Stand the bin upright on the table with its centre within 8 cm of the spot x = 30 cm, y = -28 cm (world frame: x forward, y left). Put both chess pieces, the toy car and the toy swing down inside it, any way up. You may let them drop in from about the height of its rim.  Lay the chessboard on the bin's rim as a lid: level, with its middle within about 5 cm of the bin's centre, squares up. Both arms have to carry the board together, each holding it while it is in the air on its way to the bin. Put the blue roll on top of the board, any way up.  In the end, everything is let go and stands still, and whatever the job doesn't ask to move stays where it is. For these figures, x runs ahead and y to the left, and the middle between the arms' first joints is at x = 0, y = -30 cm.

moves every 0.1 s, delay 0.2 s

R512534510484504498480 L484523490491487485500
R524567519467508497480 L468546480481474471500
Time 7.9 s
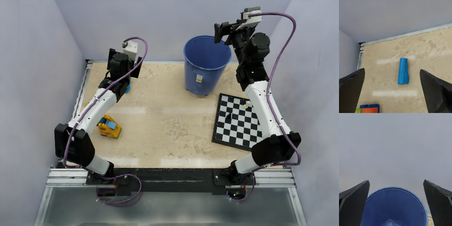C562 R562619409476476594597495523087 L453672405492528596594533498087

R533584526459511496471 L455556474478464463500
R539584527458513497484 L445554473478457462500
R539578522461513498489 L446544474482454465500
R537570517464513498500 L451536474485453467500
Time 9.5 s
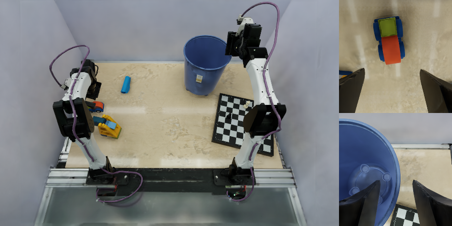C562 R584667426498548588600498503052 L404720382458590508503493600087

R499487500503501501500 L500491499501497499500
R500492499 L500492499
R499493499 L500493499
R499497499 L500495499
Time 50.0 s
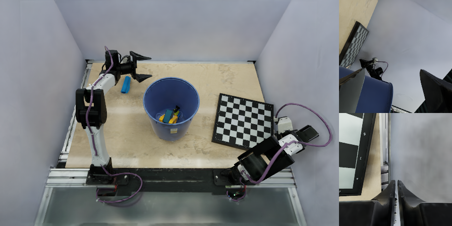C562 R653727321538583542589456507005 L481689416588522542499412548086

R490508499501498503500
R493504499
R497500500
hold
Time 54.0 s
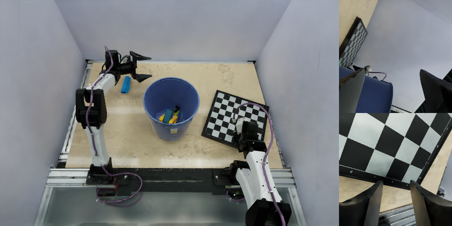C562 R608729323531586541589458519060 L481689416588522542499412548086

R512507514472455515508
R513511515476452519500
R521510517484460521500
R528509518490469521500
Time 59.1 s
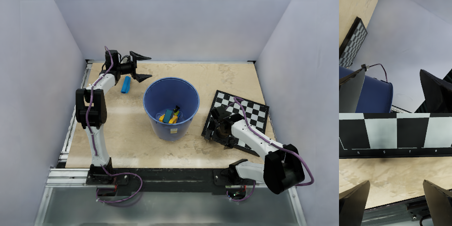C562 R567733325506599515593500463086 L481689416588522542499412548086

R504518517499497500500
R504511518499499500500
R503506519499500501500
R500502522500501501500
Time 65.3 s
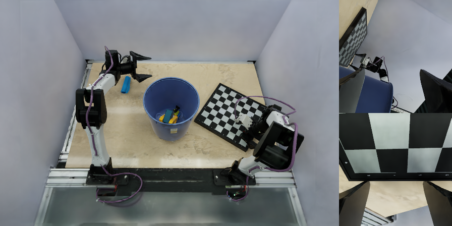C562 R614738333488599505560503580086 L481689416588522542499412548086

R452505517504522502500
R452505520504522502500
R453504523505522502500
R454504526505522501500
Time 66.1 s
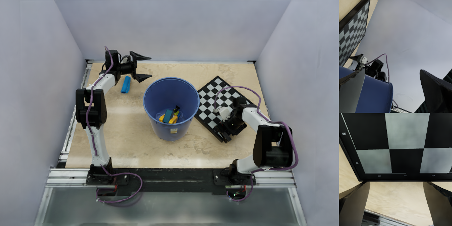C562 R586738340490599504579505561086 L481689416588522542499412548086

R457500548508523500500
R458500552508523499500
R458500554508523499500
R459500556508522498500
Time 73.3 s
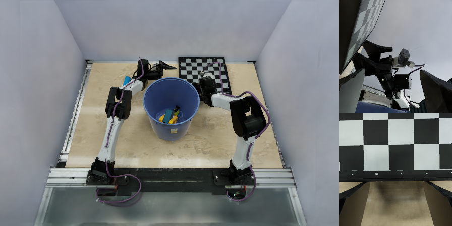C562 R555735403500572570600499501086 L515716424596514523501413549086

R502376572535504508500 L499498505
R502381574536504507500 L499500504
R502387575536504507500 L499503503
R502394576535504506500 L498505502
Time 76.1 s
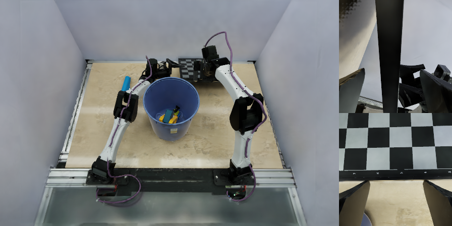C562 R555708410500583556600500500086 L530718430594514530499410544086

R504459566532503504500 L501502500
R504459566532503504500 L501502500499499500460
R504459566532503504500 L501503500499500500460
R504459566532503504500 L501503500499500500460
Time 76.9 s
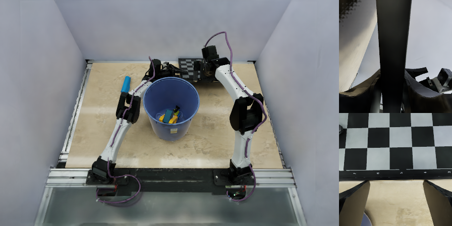C562 R555708410500583556600500500086 L531718429594515530500410544023

R504459566532503504500 L501502499498500500478
R503459566532503504500 L501502499498500500478
R504459566532503504500 L501502499
R504459566532503504500 L501502499
R504459566532503504500 L501502499
R504459566532503504500 L500502500
R504459566532503504500 L500502500
R504459566532503504500
R504459566532503504500
R504459566532503504500
R504459566532503504500 L500502500
R504459566532503504500 L500502500
R504459566532503504500
R504459566532503504500
R503459566532503504500
R503459566532503504500
R504459566532503504500
R504459566532503504500
R504459566532503504500
R503459566532503504500
R504460566532503504500
R504460566532503504500 L500502500
R503460566532503504500 L500502500
R503460566532503504500 L500502500
R504471549524503503500 L500502500
R504481532515502502500 L500502500
R503488521510502501500
R503494510505501501500
R502498503501501501500
R500503495498501501500
R498496482497501505500
R495488472498501510500
R505489470494508524500
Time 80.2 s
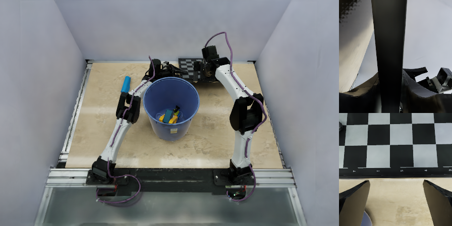C562 R555708408499585553600500501086 L531718429594514530500410544023

R515486472490514537500
R529487486490521544500
R539496494487525546500
R536503494486524546500
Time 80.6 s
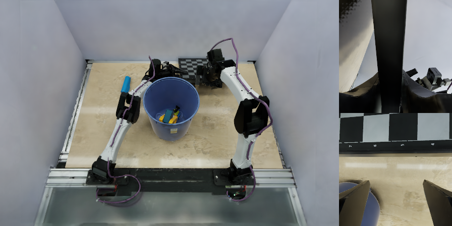C562 R559709399482588544596525490086 L531718429594514530500410544023

R529503496487522547500
R523501497490518549500
R523500499492516551500
R523491503497512553500
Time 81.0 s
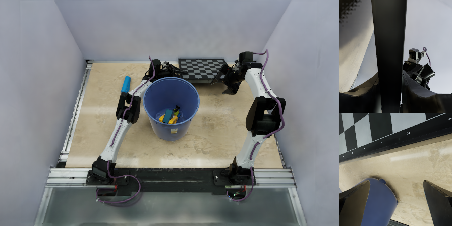C562 R575710397458581540571557459086 L531718429594514530500410544023

R525479506503509555500
R529467511510506553500
R533460513514504551500
R528473524513502538500
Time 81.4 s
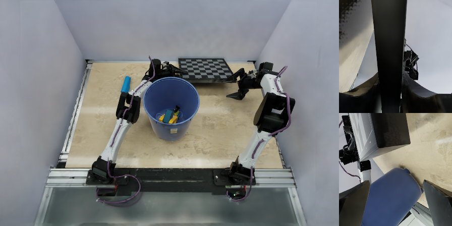C562 R585709397431556545529580447086 L531718429594514530500410544023

R524486535512501525500
R512496542510500513500
R505502541509499505500
R500505539507499502500
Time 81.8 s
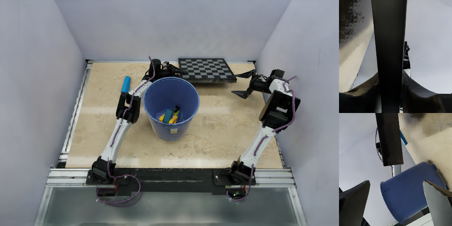C562 R595708405421531553501587450086 L531718429594514530500410544023

R497508539506498501500
R496514539505499502500
R496519538504499502500
R496522538504499501500
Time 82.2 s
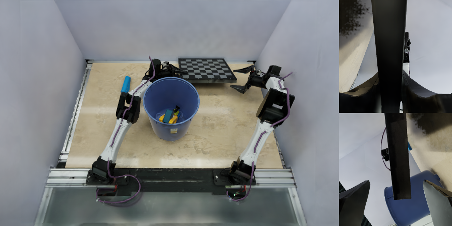C562 R595712417420528553500588452086 L531718429594514530500410544023

R496521539505499500500
R497512527506499499500
R498504515505499499500
R499497507505500499500
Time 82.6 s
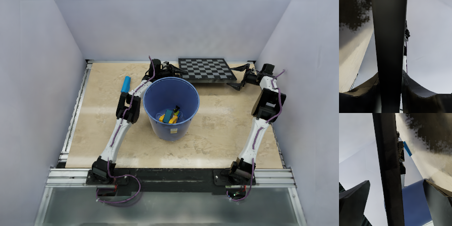C562 R593721427419527552499588452086 L531718429594514530500410544023

R501493506506500498500
R501494505505500499460
R501495505505500499460
R501495504504500499460
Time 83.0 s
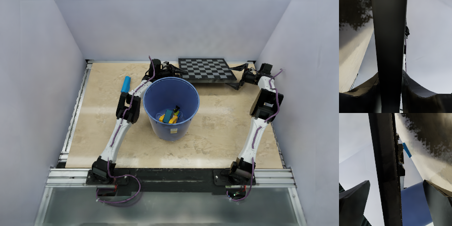C562 R593722428419527552499588452074 L531718429594514530500410544023

R500496503504500499460
R500497502502500499460
R499499500501500499473
R499499500500500500476
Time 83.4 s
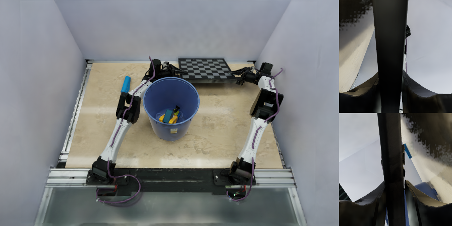C562 R593721429419525553499590456025 L531719429594514530500410544024

R499500500500500500476
R499500500500500500476
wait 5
R500489496498500500490 L500487498
R500478492497500501490 L500474495499500500490
R500466489 L499462492
R499454486 L498451489
R497439485498501501490 L495437487
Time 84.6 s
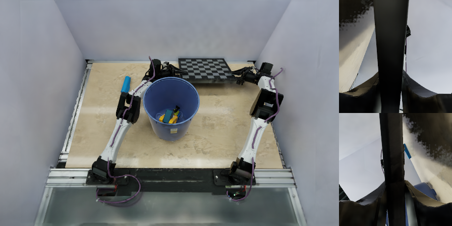C562 R593720429419526553500590457025 L531719429594516530500411546024

R495429484500501502490 L492426485504501500490
R489420485502501502490 L487418485508502500490
R485411487505500502490 L482410485513502499490
R480404488508500502490 L479403484517502498490
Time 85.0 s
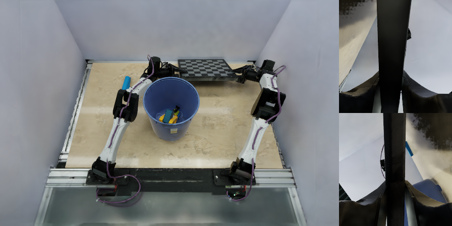C562 R592712425420528553500588452025 L530711426593521529501417555024

R477398488512498502490 L477397483520502498490
R476393486515498501490 L476391482523503498490
R477391487518497501490 L477389481525503498490
R476393481520497500490 L476391475528503497490
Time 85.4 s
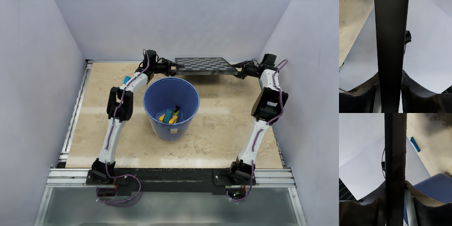C562 R585697424421530553498586449025 L523696424593523530502418558023

R475396477522497500490 L474392470530503497490
R472402467524497500490 L472398459532503497490
R470408459525497499490 L469402451533503497490
R469420449525497499490 L468415441533503497490
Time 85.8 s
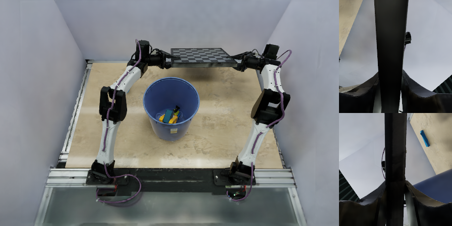C562 R578680420420526555498589455025 L516678420593520531501415552023

R470428444527497498490 L469423437535503496490
R471441439526497498490 L470436432535503496490
R472450438526497498490 L471444431534504496490
R473456438525497498490 L471451430534504497490
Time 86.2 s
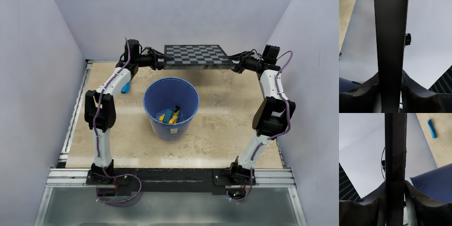C562 R569670405420522556498592461025 L507668405593518533501411546023

R473460438525497498490 L471455430533504497490
R473462438525498498490 L471458430533504497490
R473464438525498498490 L471460430533504497490
R474466439525498498490 L472462430533504498490
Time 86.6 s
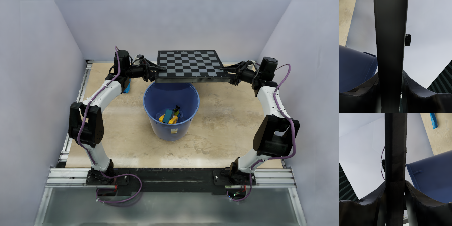C562 R561669386420519557498594466025 L499667386593516533501409541023

R474469441525498498490 L472465430532504498490
R475473442523499498490 L472470430530504499490
R475479443521499498490 L472476430528504499490
R475484444519500498490 L472480430526504499490
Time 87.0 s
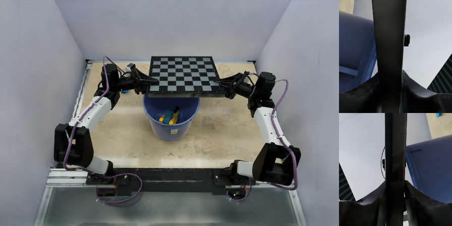C562 R552666367420513559497597476025 L490664367593511534500405530023

R476488446517500498490 L472483430525505499490
R477492449517500498490 L474487436525504500490
R479496452517499498490 L476491441524503500490
R487503468515499498490 L484500460522502501490
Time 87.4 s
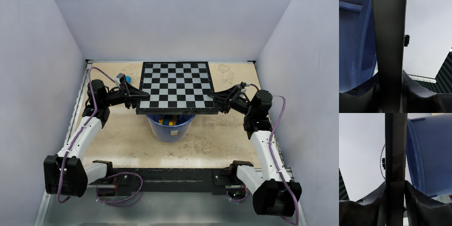C562 R544665349420507559498599486025 L482663348594505535498402519023

R493510482513498498490 L491507476520501501490
R498513495510499498490 L496509490516501501490
R499513499508499499490 L497509494515501501490
R499515500505499499490 L497511495511501501490
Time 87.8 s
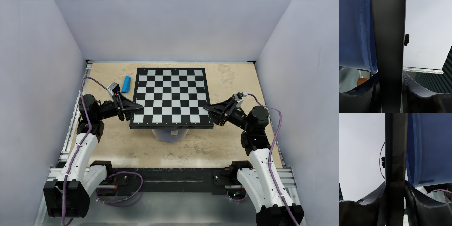C562 R540668340419502559499600496025 L478666339594502535498400510023

R499520501501499499490 L497513494508501501490
R499517501 L497510495506501501490
R499514501 L497507495505501501490
R500511501497499499490 L497505495504501501490
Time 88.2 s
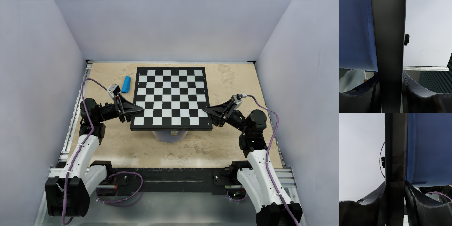C562 R540671340419499559499600502025 L478669339594499535498400504023

R500510501497499499490 L497504495503501501490
R500509500497499499490 L497504495503501501490
R500508500497499499490 L497504495503501501490
R500507500497499499490 L498503495
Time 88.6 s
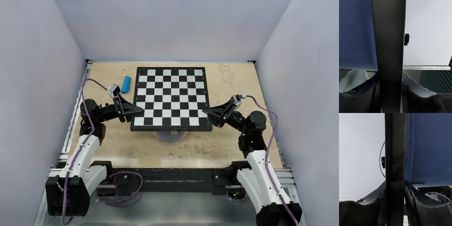C562 R540671340419498559500600502025 L478669339594499535498400503023

R500506501497500499490 L498503496
R500506502496500500490 L498503497
R500506502496500500490 L498504497
R500504502497500500540 L499502498500500500540
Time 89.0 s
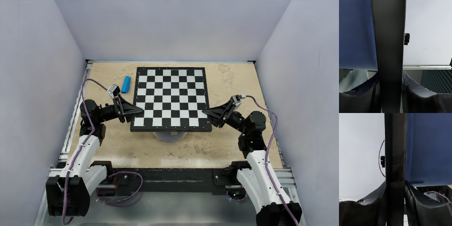C562 R540672339418499558500600503024 L478669339594499535498400502023

R500502502499500500540 L499501499500500500540
R500500502500501500540 L500499500501500500540
R501492502504502500518 L501492500511500502518
R501490501505502500514 L501488498517501503514
R501490501504502500508 L501488497519501503509
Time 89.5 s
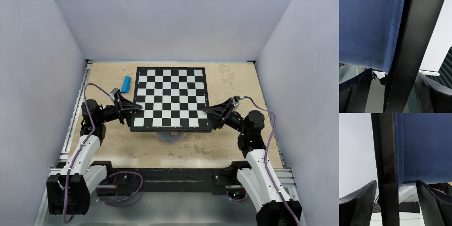C562 R540674339418502557501600498070 L478672340593503535495402520069

R514490510504508500500 L485487508520493504500
R528490519505515500500 L468487519521485505500
R540489525505520500500 L452489532522475508500
R546489528506523499500 L447491538523472511500
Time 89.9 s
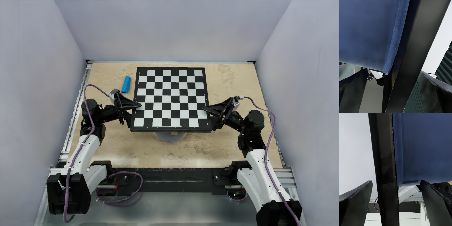C562 R542675341420502559500600497077 L474673343591503542493403523078

R545489524505522499500 L450497549525471522500
R545489522505522499500 L451501562526469532500
R546489519505522498500 L458508571527474544500
R547489518505522498500 L462514574527478554500
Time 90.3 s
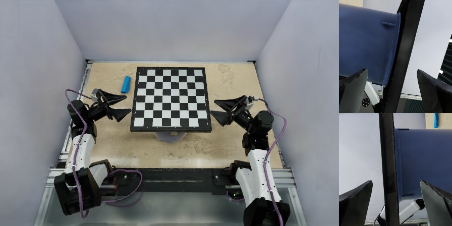C562 R556675349436502577500600497077 L458676356574509566493403521078

R532489512505516498500 L467525571524487562493
R518488507505509498500 L471533567521493567493
R506488503506504498500 L472537562519501570488
R504488503506504498500 L469539559517506570492
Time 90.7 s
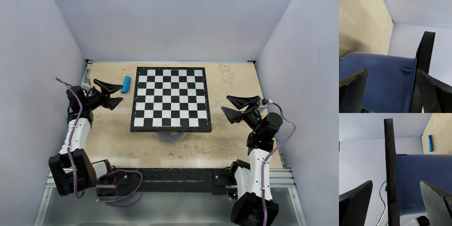C562 R567675353449503586499600497077 L449688376554532578528406520071

R504487502506504498500 L465538559515511570487
R504487502506504497500 L463535560513515570492
R504488502506503497500 L463529562511518569488
R503490503505503498500 L463524564509520568492
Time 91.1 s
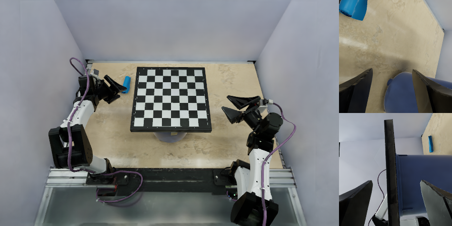C562 R567675353450503586499600497077 L443709390535560572572434520057

R503490502504502498500 L472516569509521561494
R502492501503502499500 L482510572509522553500
R501494500 L488494557511519539500
R500494500 L491480541513515527500
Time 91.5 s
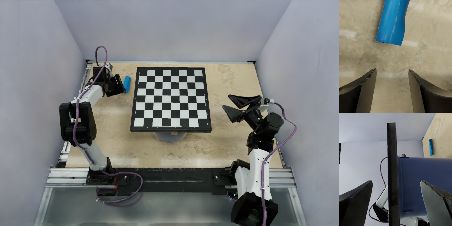C562 R568674354452501588500600499077 L437726404513577562597476510050

R500495500 L491468527514511519500
R500496500 L493463528516510514500
R499497500 L496461529516509512500
L498461530517510511500
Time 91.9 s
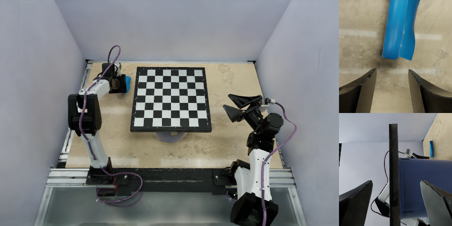C562 R568673354452500588501600501077 L436731406507581559599489503050

L498463528516509510500
L498471521513508508500
L500477515510506506500
L501482511508505504500
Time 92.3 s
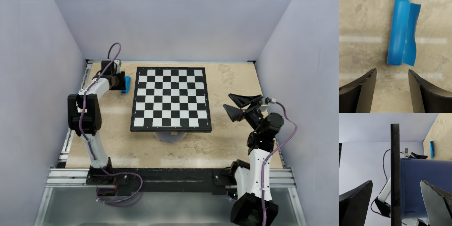C562 R568672354452500588501600501077 L435726411504577564600495499050

L501486507506503502500
L501492504503502501500
hold
L501503499
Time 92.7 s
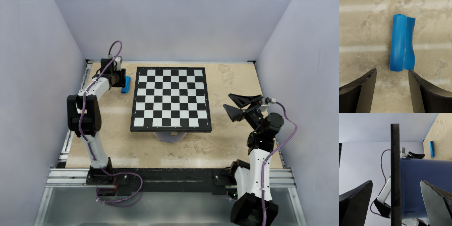C562 R568672354452500588501600501077 L435721414505572570600499494050

L501504498
L501505498
L501504498
L500504498
L500504498
L500504498
L500505498
L500505498
L500504498
L500504498
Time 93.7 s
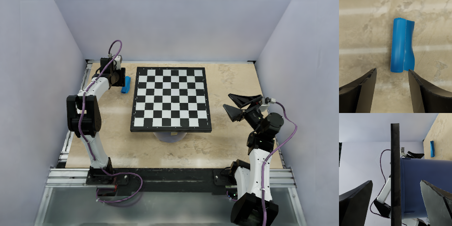C562 R568672354452500588501600501077 L435721414505571570600500494050

L500504499
L500503499
L500503500
L507506507501504500500
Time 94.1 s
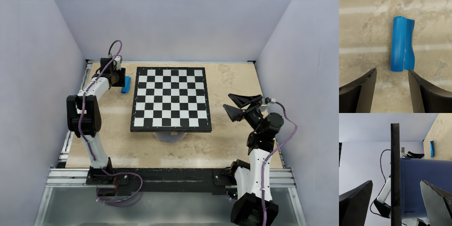C562 R568672354452500588501600501077 L435721414505572569600499494050

L514509515502510500500
L514521524502509500500
L512533531502507500500
L508539530502504500500
L506540528502503500500
L506534525502503500500
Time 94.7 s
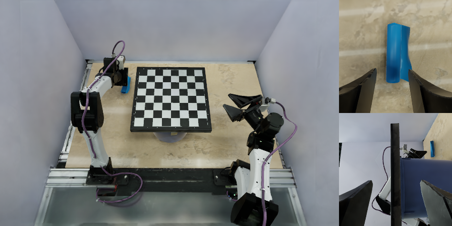C562 R568672354452500588501600501077 L437730420508573568599499490050

L506529526503503500500
L505517520503503500500
L504508513503503500500
L503502507503502500500
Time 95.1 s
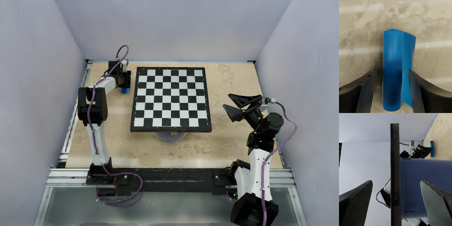C562 R568672354452500588501600501077 L438741426508574567599499489050

L503503504502502500500
L503503504502502500500
L503504504
L503504503
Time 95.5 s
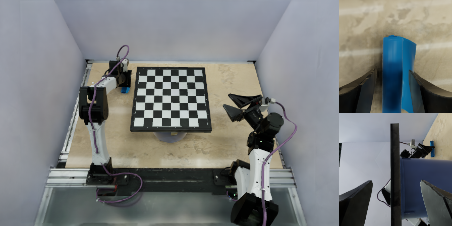C562 R568672354452500588501600501077 L438740427508573568599499489049

L502504501
L501503500
L501502499
L501502498
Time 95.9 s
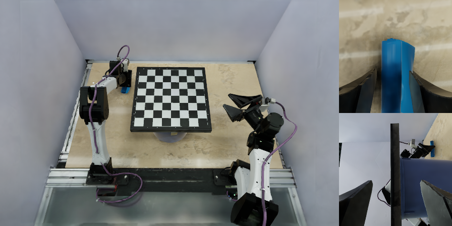C562 R568672354452500588501600501077 L439740428509572569599499488049

L500502498
L500502498
L500502498
L500502498
L499502498
L500502498
L499502498
L500502498
L500502498
L500502498
L500502498
L500502498
L500502498
L500502498
L500502499499500500460
L500502499499500500460
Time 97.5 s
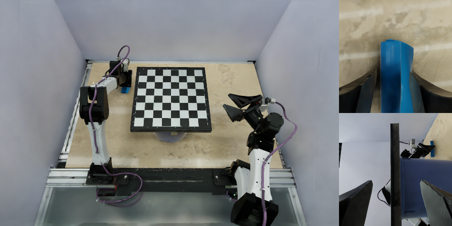C562 R568672354452500588501600501077 L439741428509571569599499487049

L499502499499500500462
L499502499499500500474
L499502499499500500474
L499502499499500500474
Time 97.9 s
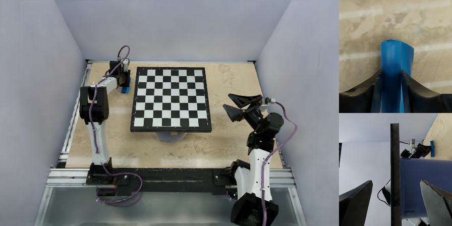C562 R568672354452500588501600501077 L439741428510571569599499487027

L499503496498500500490
L499505494497500500490
L498490486494500501490
L497475478492500502490
L499452468490502505490
L501428461489504508490
L505406462493506511490
L508386469499507512490
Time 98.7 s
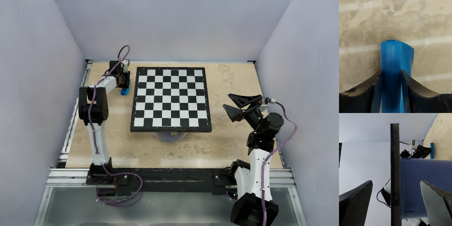C562 R568672354452500588501600501077 L439739420509580559599499486027

L508380469504507511490
L506385465504505510490
L503395459504503507490
L502402456504502505490
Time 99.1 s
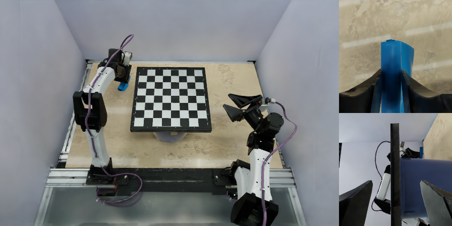C562 R568672354452500588501600501077 L444710412508581558597507477027

L506406452505501501490
L510405449507501499490
L519406447509502496490
L527409446510503493490
